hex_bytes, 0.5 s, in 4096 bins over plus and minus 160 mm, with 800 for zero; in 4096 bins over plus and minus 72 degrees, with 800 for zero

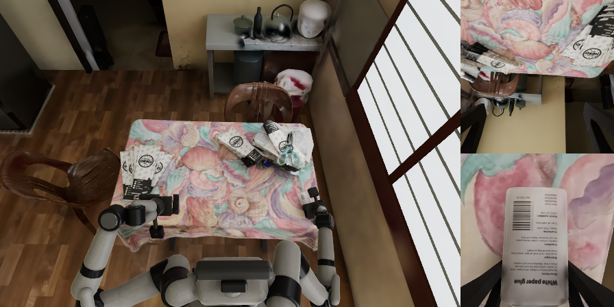R 422 1287 523, -15 82 56, 96 -2 28, 54. L -215 929 397, 10 79 60, -99 9 4, 89. Camera 1318, 2 84 54, 100 -2 0

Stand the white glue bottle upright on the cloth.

92F83579D7587E464E8787D28319B48D179D76A02D
